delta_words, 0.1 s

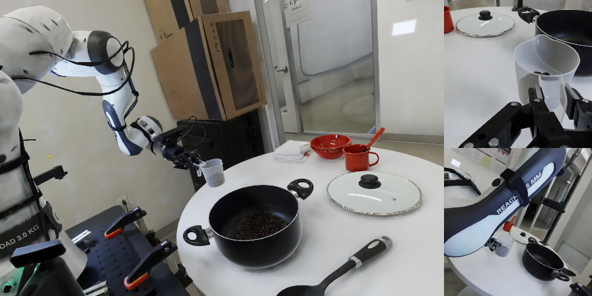R -164 323 822, 74 35 -57, -61 -1 -80, 26. Camera 470, -8 31 95, 97 24 0

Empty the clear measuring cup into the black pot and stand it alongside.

R left 1 up 3 near 4 tipaway 1 tipleft 1 close 26
